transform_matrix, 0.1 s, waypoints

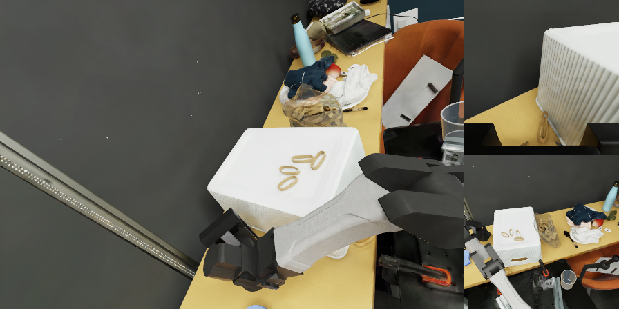R 609 240 60, 84 -45 -30, -46 -89 4, 31. Camera 218 352 582, 69 -43 -58, -72 -51 -48
matrix: 0.283 -0.459 0.842 0.609 -0.100 -0.887 -0.450 0.240 0.954 0.043 -0.297 0.060; gripper: 0.031

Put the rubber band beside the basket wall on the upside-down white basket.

matrix: 0.308 -0.465 0.830 0.606 -0.077 -0.882 -0.466 0.234 0.948 0.080 -0.307 0.044; gripper: 0.030
